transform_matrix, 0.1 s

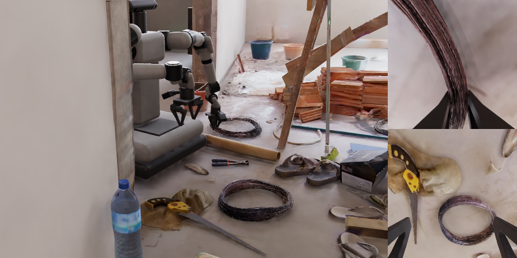R 356 -175 332, -1 1 -100, 0 100 1, 89. L 71 532 27, -2 -1 -100, -55 -83 2, 18. Camera 1239 -1474 866, -52 79 -34, 84 55 0
right matrix: -1.000 0.005 -0.007 0.356 0.005 1.000 0.013 -0.175 0.008 0.013 -1.000 0.332; gripper: 0.089
left matrix: 0.834 -0.551 -0.019 0.071 -0.551 -0.834 -0.007 0.532 -0.012 0.016 -1.000 0.027; gripper: 0.018

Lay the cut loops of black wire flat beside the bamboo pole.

right matrix: -1.000 0.005 -0.007 0.356 0.005 1.000 0.013 -0.173 0.008 0.013 -1.000 0.334
left matrix: 0.836 -0.545 -0.067 0.049 -0.544 -0.838 0.038 0.547 -0.077 0.005 -0.997 0.025; gripper: 0.000
